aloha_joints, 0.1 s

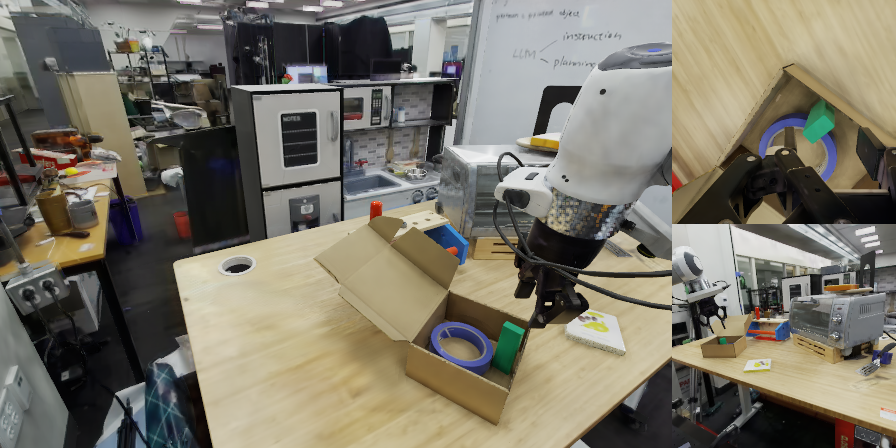R joints 18 -3 7 -141 -19 142 -17, 452 181 143, 14 -16 -98, -81 54 -21, 46. Camera 266 634 475, 76 -47 -44, -52 -85 0
[0.318, -0.048, 0.131, -2.469, -0.330, 2.484, -0.295, 0.55]

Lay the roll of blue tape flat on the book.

[0.323, 0.088, 0.132, -2.302, -0.089, 2.436, -0.564, 0.55]
